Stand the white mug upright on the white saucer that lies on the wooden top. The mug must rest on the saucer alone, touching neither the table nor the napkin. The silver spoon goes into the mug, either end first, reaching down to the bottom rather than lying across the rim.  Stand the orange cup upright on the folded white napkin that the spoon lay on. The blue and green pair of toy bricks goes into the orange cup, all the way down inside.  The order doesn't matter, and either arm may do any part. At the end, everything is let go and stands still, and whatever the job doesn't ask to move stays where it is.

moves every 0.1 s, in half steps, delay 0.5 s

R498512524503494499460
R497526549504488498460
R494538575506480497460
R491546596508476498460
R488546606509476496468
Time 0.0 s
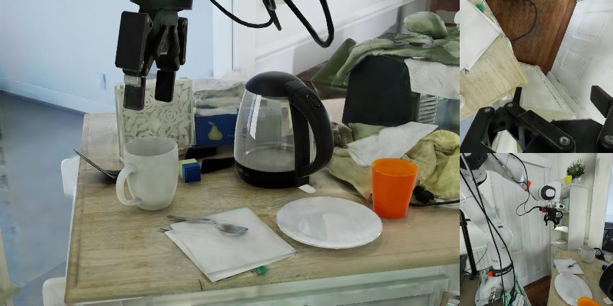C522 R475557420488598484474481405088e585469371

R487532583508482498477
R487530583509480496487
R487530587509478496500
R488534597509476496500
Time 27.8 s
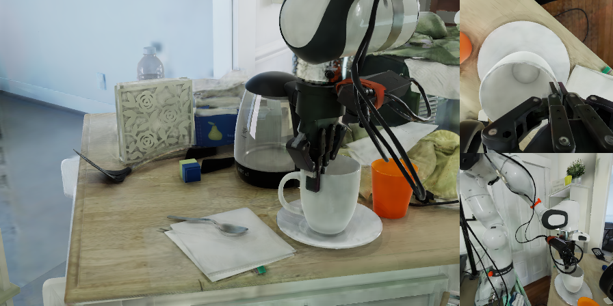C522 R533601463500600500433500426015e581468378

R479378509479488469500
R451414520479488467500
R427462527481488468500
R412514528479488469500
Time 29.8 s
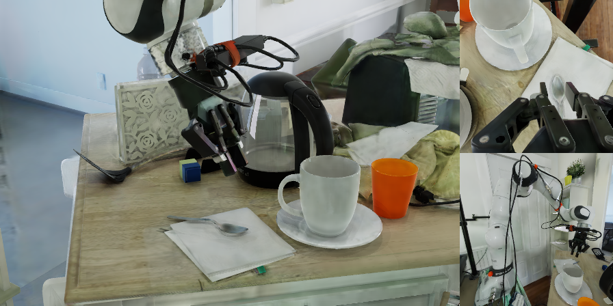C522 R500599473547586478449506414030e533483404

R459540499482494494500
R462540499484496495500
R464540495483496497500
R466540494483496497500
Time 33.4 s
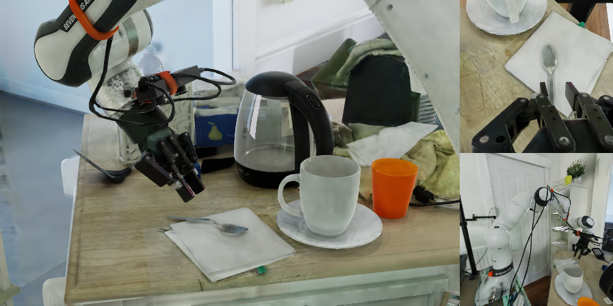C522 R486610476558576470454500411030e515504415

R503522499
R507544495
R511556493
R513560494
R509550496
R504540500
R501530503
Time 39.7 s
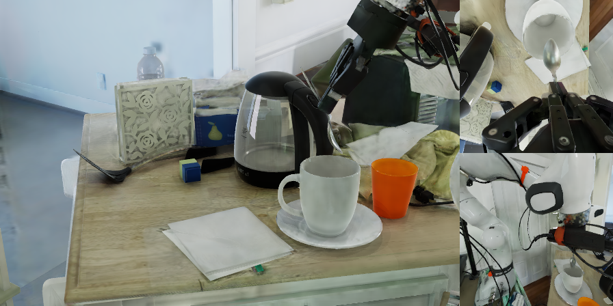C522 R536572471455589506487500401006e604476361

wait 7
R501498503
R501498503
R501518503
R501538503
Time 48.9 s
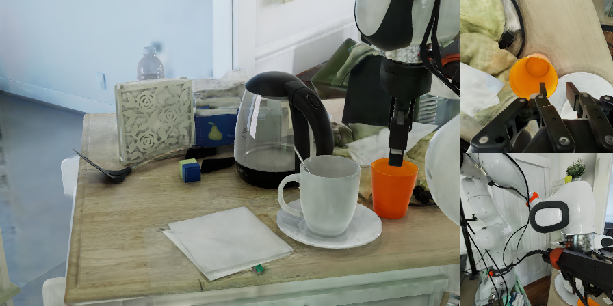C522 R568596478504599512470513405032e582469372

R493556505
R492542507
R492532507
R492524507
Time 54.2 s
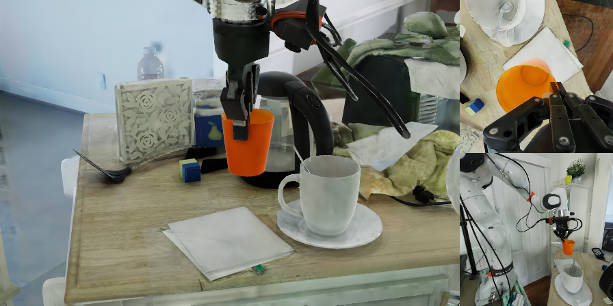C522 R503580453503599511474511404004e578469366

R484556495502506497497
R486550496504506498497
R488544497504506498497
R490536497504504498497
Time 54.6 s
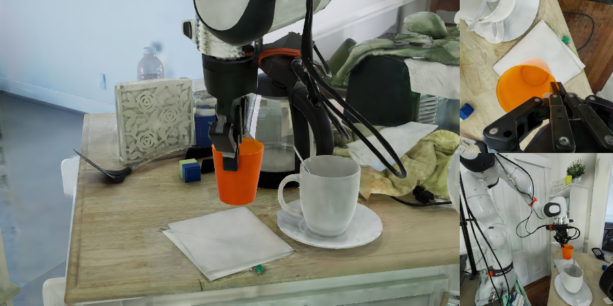C522 R500591452502599511473511404004e572468372

R494528499504504498497
R496516500504504498497
R497514501504504498497
R497512501504504498497
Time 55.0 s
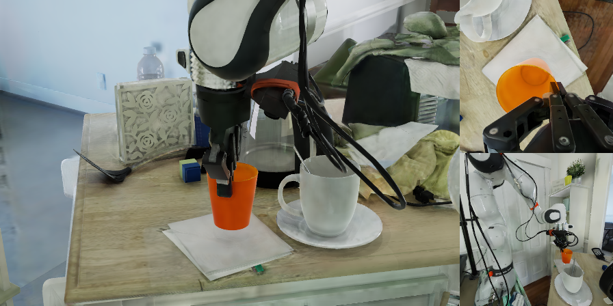C522 R498600451502599510472510404004e567468377

R498514499504504498497
R498516499505504496497
R500516500505504496497
R500510500504504498497
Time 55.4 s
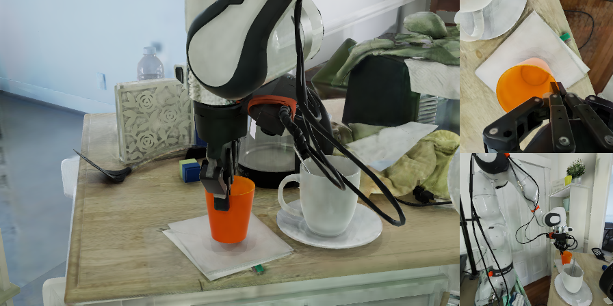C522 R497604451502600510473510404004e564468380

R500506500504504498497
R500500500504504498497
R500498500504504498497
R500498500504504498497
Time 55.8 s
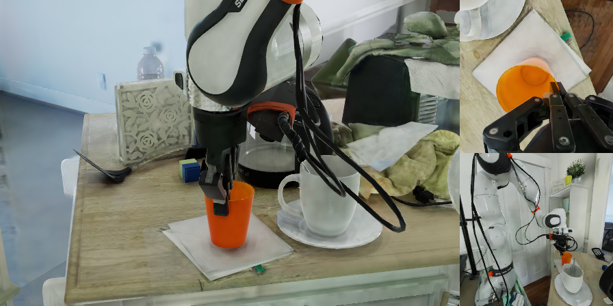C522 R497606451503599510473510404004e562468381

R500498500504504498527
R500498500504504498527
R500498500503502499525
R503498502503502499516
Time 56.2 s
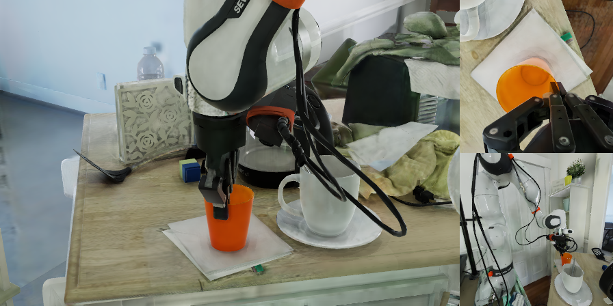C522 R497607451503599510473510404004e561468382

R505474503502508501507
R505448503502516501500
R502410513501526503520
R501376519501536503520
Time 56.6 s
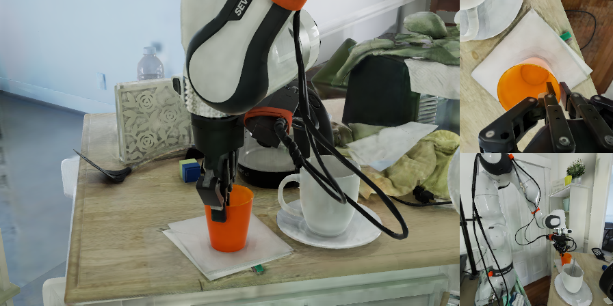C522 R496607451504599511471512405026e562468381

R493396544499538502518
R486432564498536503509
R483472573496534502500
R481504581493532500500
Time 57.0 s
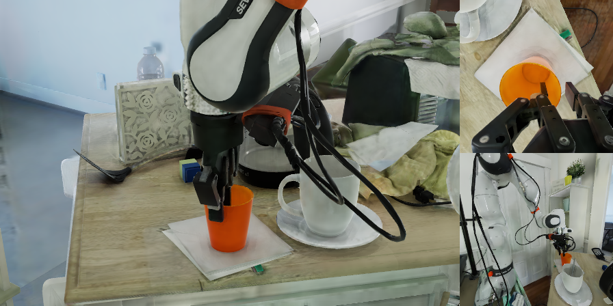C522 R496604452503599512465513407032e563468380

R477520588491532499500
R474526593491530499500
R471528599493530500500
R470530600495530501500
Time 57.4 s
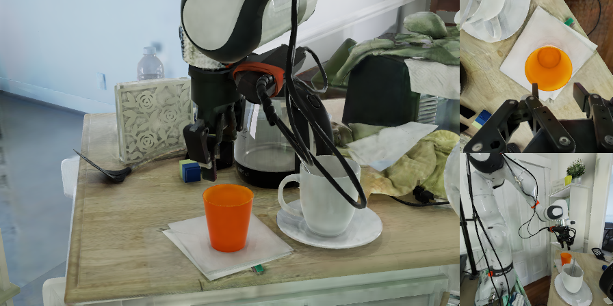C522 R495590462503599516447515417050e565468378

R468528599495530501500
R467530601495530501500
R467532601496530502500
R468534599495530504500
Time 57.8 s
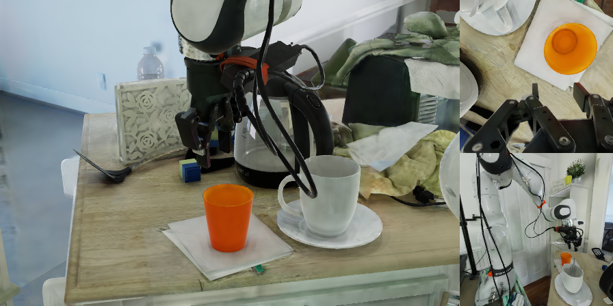C522 R493592473504599515436514424050e559469385

R468536599494530503500
R468538599495530504500
R468538599496530502500
R468538595495530501500
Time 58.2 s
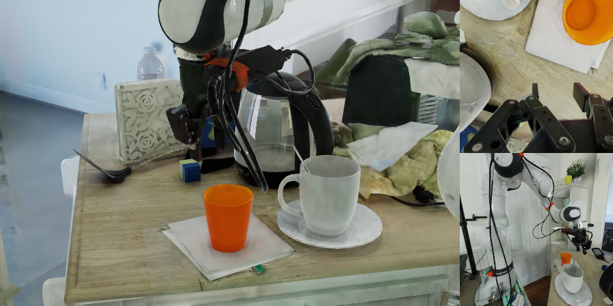C522 R490596488505599514424513436050e551473397

R471536587495528501500
R472532576493524500500
R477528565493520500500
R480522546493514500500
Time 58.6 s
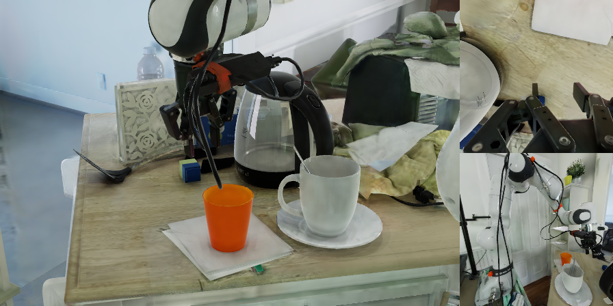C522 R488600500505599514416512447050e545478406

R484518537494512499500
R486514529494510499500
R488512525494510499500
R488510521494508499500
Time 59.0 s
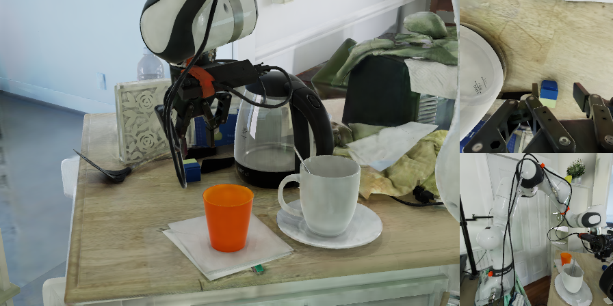C522 R485605512505599514410510458050e540484414

R489510519493508500500
R490512517493508500500
R490512517491506499500
R492510514492506498500
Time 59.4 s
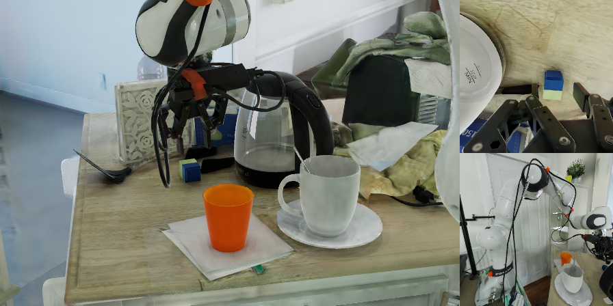C522 R483607517505599515408510463050e537488418

R492508509492504498500
R493506505494502499500
R493504500494502499500
R495504497494502499500
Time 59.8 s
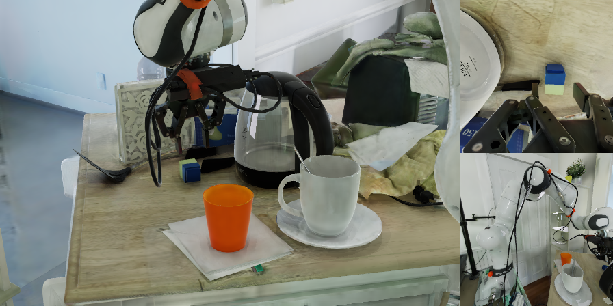C522 R483608520505599514406509466050e536490420

R495504497494500499500
R497504498
R496502500
R496502500
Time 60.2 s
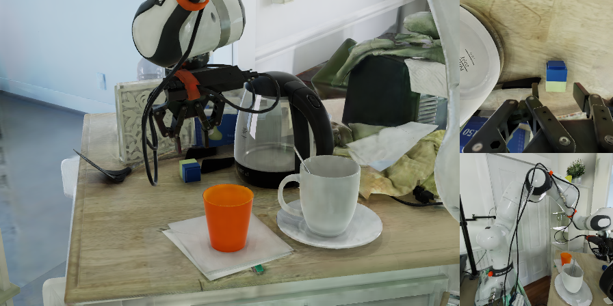C522 R482608522505599514406510467050e535491421

hold
hold
hold
hold
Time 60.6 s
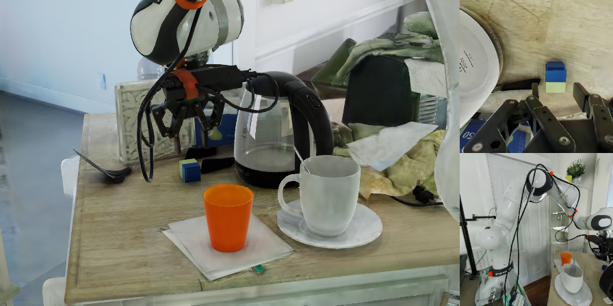C522 R482609522506599512405509469050e535492421

hold
hold
hold
hold
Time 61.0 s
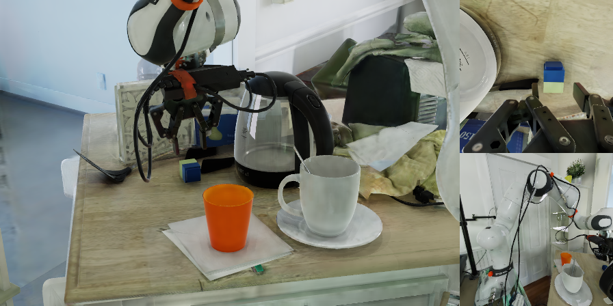C522 R482609522506599512406509467050e534493421

R501518498
R501538498
R501548498
R500552500
R496542502
R494532506
R494520506
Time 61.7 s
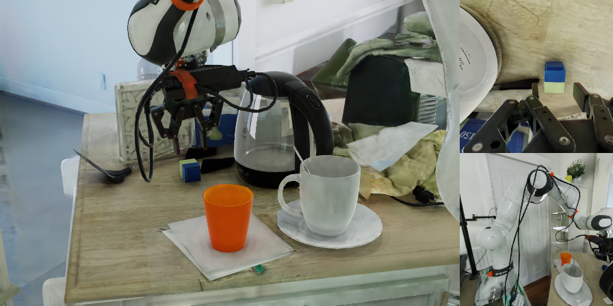C522 R482610521506599511406510467050e534493422

R494514506
R494508506
R494506506
R494506506
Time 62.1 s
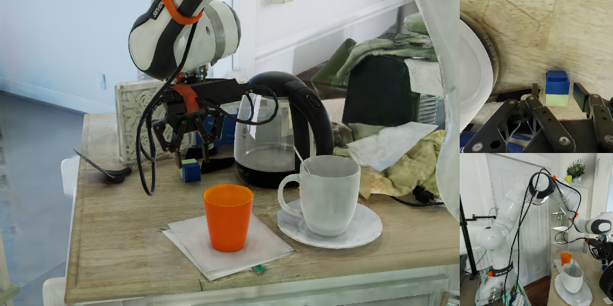C522 R483617521507599510406510467050e533495423

R494506506
R496506502502502504460
R498506499501502503460
R501502498500502500460
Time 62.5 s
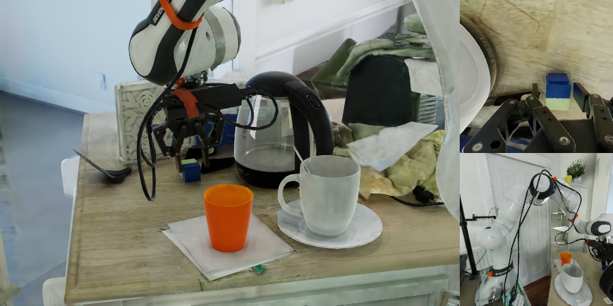C522 R482618521507599510406510467050e532496424

R502500497500502500462
R502500497500500500469
R502500497500500500469
R502492497500502500469
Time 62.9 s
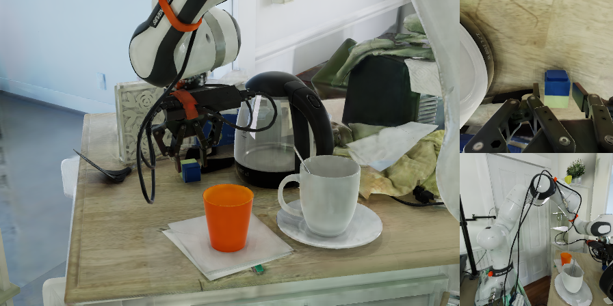C522 R482618522506599511406509467038e532496424

R502486497
R503468495497500501490
R504450493
R510420471
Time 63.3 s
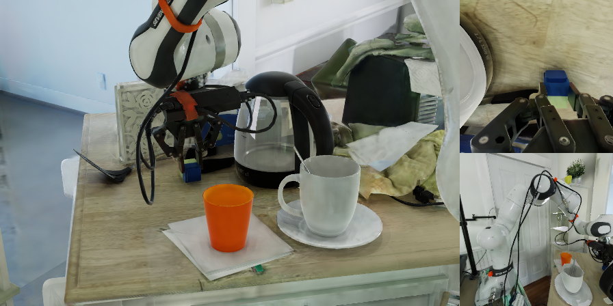C522 R481618522506599511406509467032e532496424

R517398450493500500490
R529388413490500501490
R537386383488500500490
R540404371488500500490
R541422369490498501490
R540438375490500501490
R533458406493500500490
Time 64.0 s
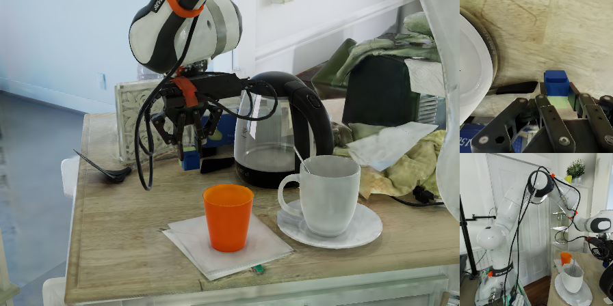C522 R482606518504599511406507468032e536489418

R531466410493502500490
R531470407493502500490
R532472396493502500490
R525474417
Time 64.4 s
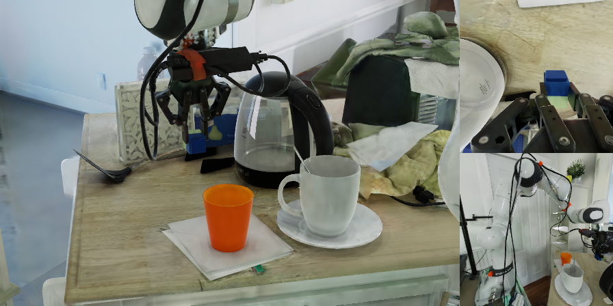C522 R486597505503600508406505467032e542481409

R525474413
R527476409495504501490
R528478399
R522480422
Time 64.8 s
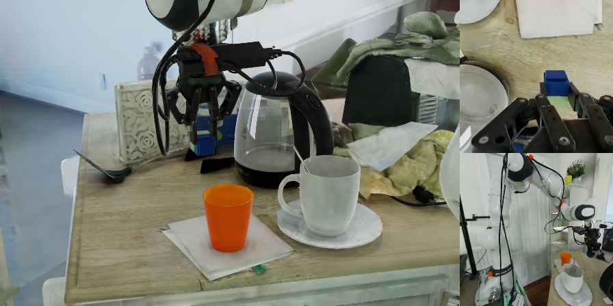C522 R490594494502600506406504466032e548475401

R523480421
R522484422499502502490
R521486424
R519486430
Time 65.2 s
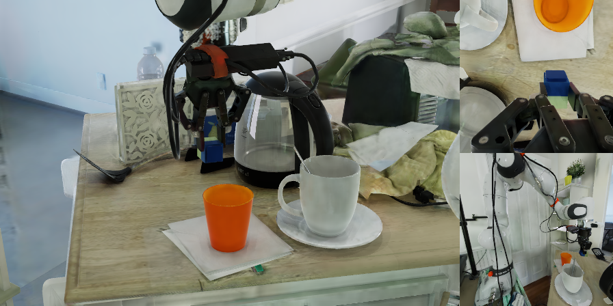C522 R493593482502600503406503466032e554472394

R514486448501502503490
R511486458
R508486466
R504488470
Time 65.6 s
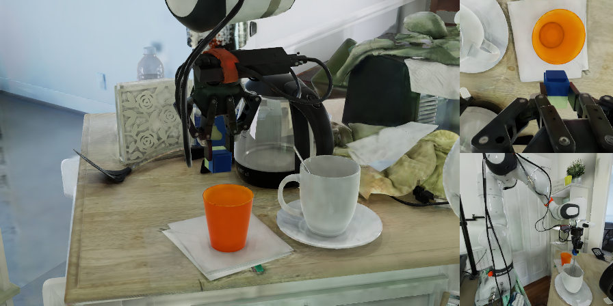C522 R497593470502600501406502466032e560469387

R502488473
R501488475
R500486477501502503490
R501486478
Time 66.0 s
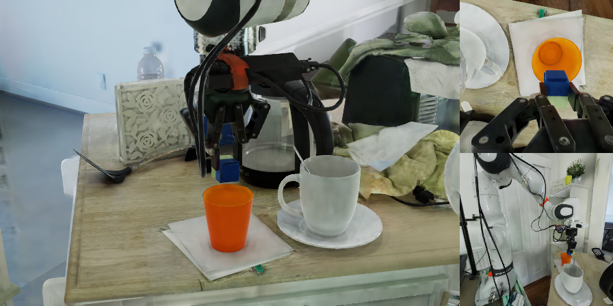C522 R499593464502600500406502466032e563468383

R500486479
R499486486
R496484491
R494484494
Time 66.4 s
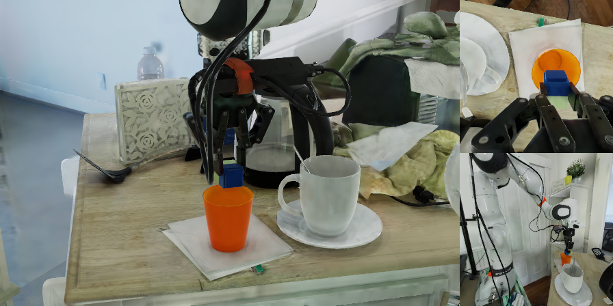C522 R500593461502600500406501466032e565468381

R493484496
R493486496
R493486496
R495488497
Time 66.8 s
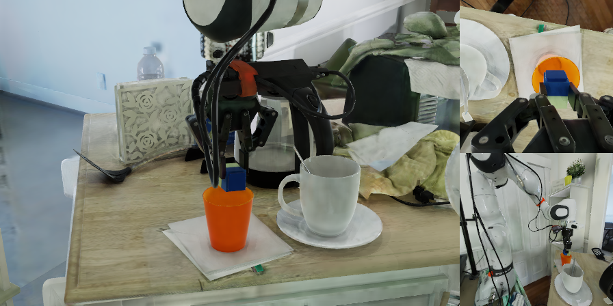C522 R501593459501600499406501466032e566468379

R497490498
R499494497
hold
hold
hold
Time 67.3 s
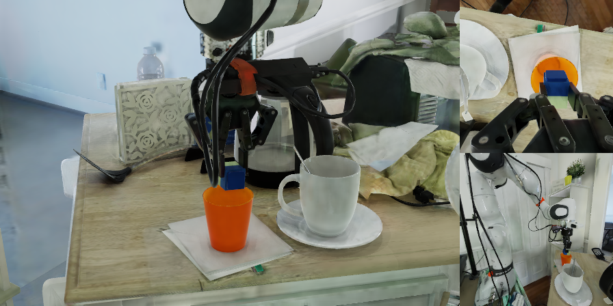C522 R500592459500600500406500466032e567468379

hold
hold
R500520500
R500536500
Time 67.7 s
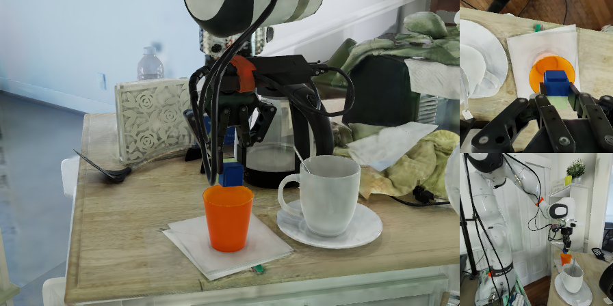C522 R500591458500600501406500467032e568468378

R499554502
R495566504
R493554508
R492552509
R492546509
R492544509
R492534509
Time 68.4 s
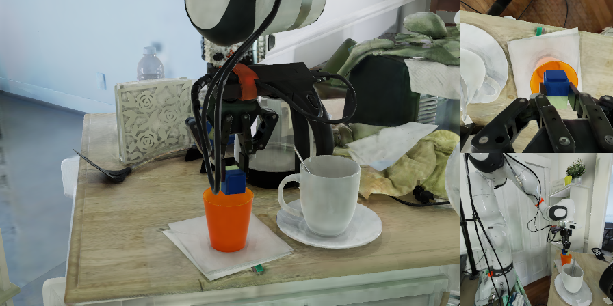C522 R501596457501600500406501467032e566468379

R492532509
R492528509
R495528509
R495530509
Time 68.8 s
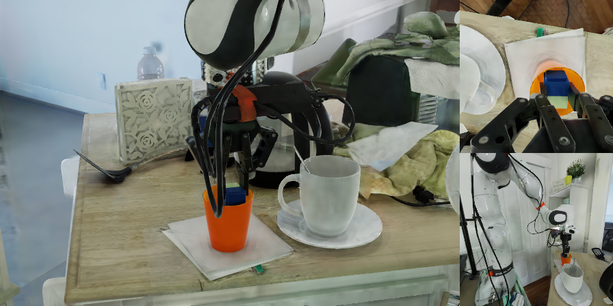C522 R501602457501600500406501467032e563468383

R495530509
R495528509
R495522509
R495516509
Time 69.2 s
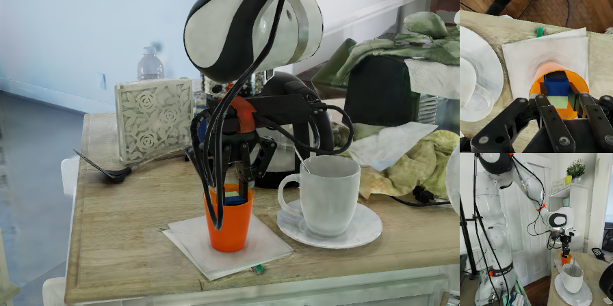C522 R500606457501600500406501467032e561469385

R495512509
R495510509
R496508507
R497506505
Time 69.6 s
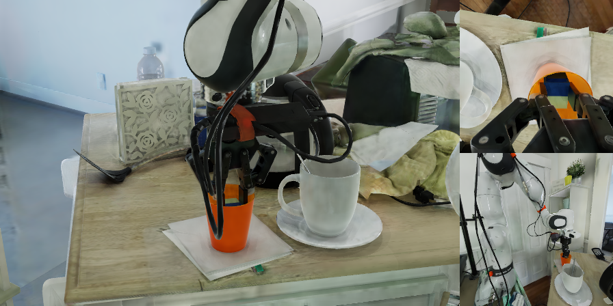C522 R500608457501600500405501467032e559469386

R498504503
hold
hold
R501498503
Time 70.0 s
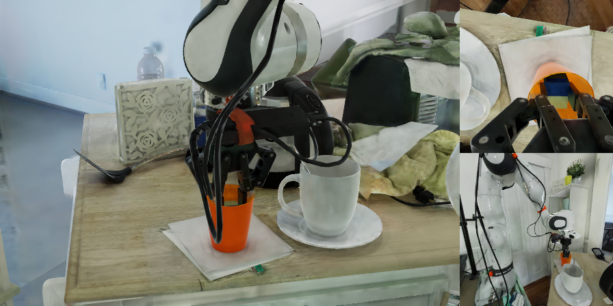C522 R500609458501600500405501467032e558469387

R501498503
R501498503
hold
hold
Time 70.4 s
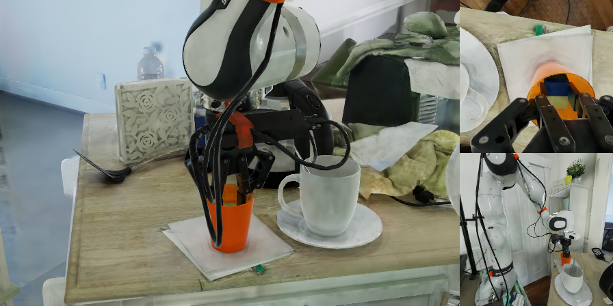C522 R500610458500600500406500467032e558470388

hold
R499498502500502500514
R500498500500502500505
R500498500498500499505
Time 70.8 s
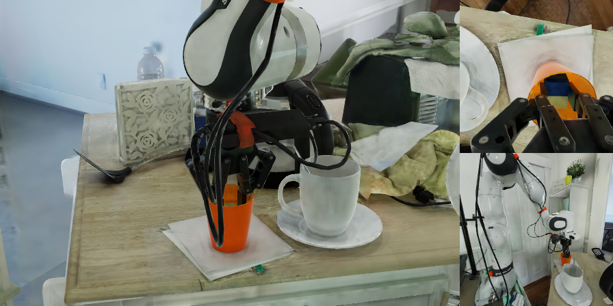C522 R500610458500600500406500466032e558470388

hold
R501480498
R501462498
R502428497
R506398494
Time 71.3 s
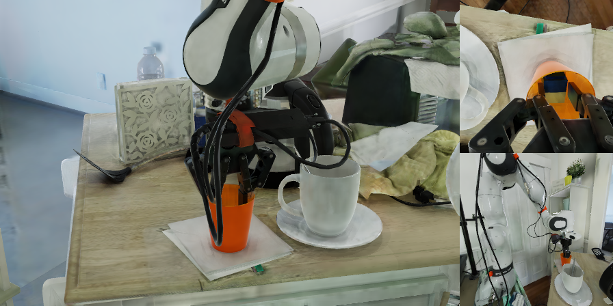C522 R500610458500600500406500467036e558470388

R507376492500500500540
R510366490501500498540
R513382489501500498540
R517402491502500497540
